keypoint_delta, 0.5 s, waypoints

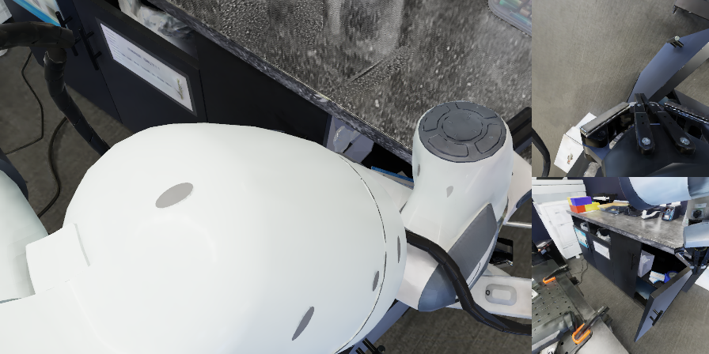R 257 715 242, 27 96 -3, -94 27 21, 0. Camera 733, 0 88 47, 100 0 0

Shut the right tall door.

R521558496489504506497500503
